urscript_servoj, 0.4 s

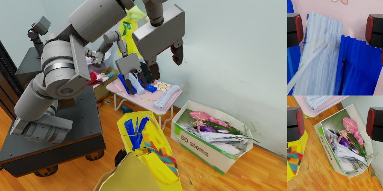R joints 47 74 105 12 3 103 -100, 555 -288 783, 41 37 -84, 90 1 44, 106. L joints -146 -96 134 -91 -40 107 12, 534 94 388, 22 -34 -91, -96 -24 -14, 106. Camera 226 -847 1138, 27 72 -64, 94 -35 0
servoj([0.8188, 1.2990, 1.8270, 0.2144, 0.0454, 1.7939, -1.7389]) # right
rq_move(0) # right
servoj([-2.5395, -1.6799, 2.3345, -1.5935, -0.7022, 1.8674, 0.2131]) # left
rq_move(0) # left

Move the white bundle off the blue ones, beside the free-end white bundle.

servoj([0.8117, 1.2988, 1.8298, 0.1949, 0.0461, 1.8028, -1.7431]) # right
servoj([-2.5482, -1.6697, 2.3384, -1.5720, -0.7278, 1.8493, 0.2114]) # left
rq_move(1) # left
